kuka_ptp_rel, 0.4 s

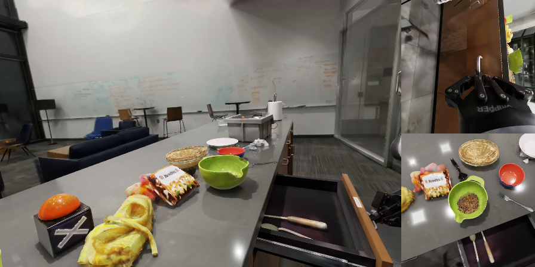R joints -61 38 6 -139 53 118 -71, 289 -111 -103, 32 83 -45, 40 31 86, 10. Camera -17 615 341, 90 -39 -19, -41 -91 -8

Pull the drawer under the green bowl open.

PTP_REL {A1 -0.10, A2 0.08, A3 -0.05, A4 0.11, A5 0.05, A6 -0.17, A7 -0.42}
GRIP(40.4)
